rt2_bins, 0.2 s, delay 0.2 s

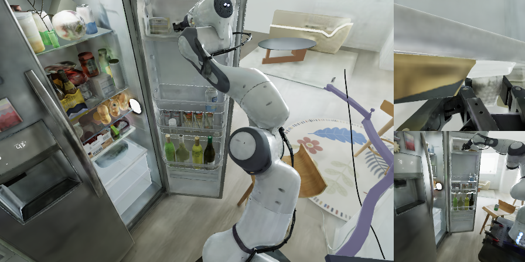R 759 -348 1488, 90 -16 -40, 18 98 0, 36. Camera -66 218 1762, 59 -46 -66, -62 -78 -1

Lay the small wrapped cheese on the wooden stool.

0 108 141 129 128 131 99 255
